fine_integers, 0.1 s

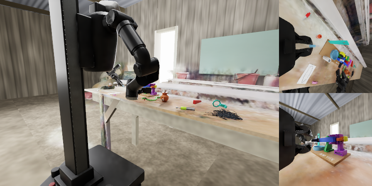R 396 -23 85, 83 56 0, 0 0 -100, 30. L 502 288 58, 19 -66 -72, -92 -38 10, 12. Camera -577 -840 258, 76 62 -18, 63 -77 0
39569,-2274,8481,-14337,7630,-7604,3008,50151,28843,5829,21345,-13680,7656,1235

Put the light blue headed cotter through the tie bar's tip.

39427,-2404,8711,-14814,7573,-7606,2984,50423,27489,6418,21610,-13102,7435,0
